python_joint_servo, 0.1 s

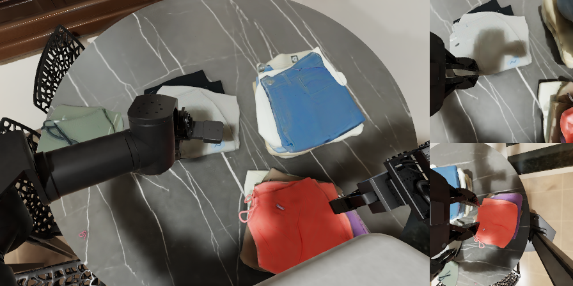R joints -151 -75 149 -137 18 -47 60, 266 -227 246, 9 12 -99, -28 96 9, 45. L joints -83 33 -103 -97 12 54 -54, 498 131 74, 11 -2 -99, -98 19 -11, 9. Camera 164 62 844, 41 -5 -91, -12 -99 0
right.servo_j([-2.633, -1.302, 2.602, -2.390, 0.317, -0.818, 1.044])
right.gripper.move(0.045)
left.servo_j([-1.451, 0.582, -1.800, -1.692, 0.205, 0.944, -0.937])
left.gripper.move(0.009)

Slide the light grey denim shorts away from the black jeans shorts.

right.gripper.move(0.046)
left.servo_j([-1.502, 0.646, -1.796, -1.821, 0.219, 1.004, -0.964])
left.gripper.move(0.000)
